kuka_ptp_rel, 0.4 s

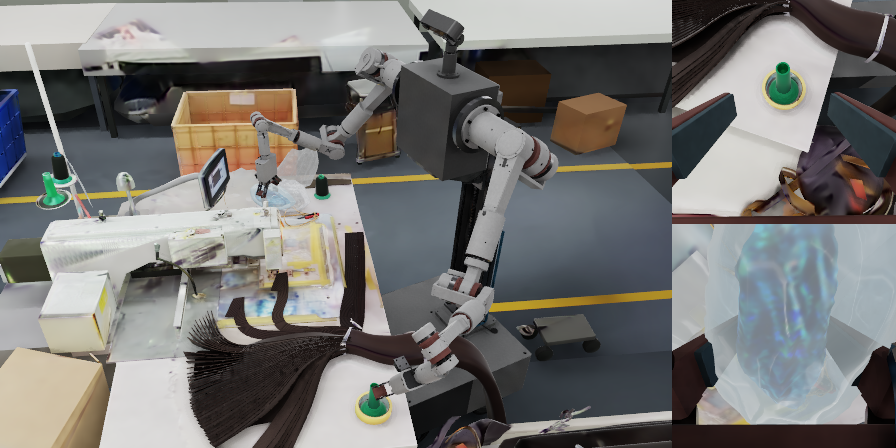R joints 119 -66 -85 -89 21 123 50, 471 -475 62, -4 0 -100, -83 -56 3, 65. L joints -127 -67 66 -68 -39 124 106, 564 582 156, 0 -57 -82, -100 3 -2, 77. Torso joints 644. Base. Camera 1099 1371 1277, -36 -74 -56, -90 44 0

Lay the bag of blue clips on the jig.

R: PTP_REL {A1 1.93, A2 -15.93, A3 -16.41, A4 -3.58, A5 -5.46, A6 -0.30, A7 8.15}
R: GRIP(23.4)
L: GRIP(78.0)
SET_base({forward 0.0, left 0.0, turn_left 0.24})
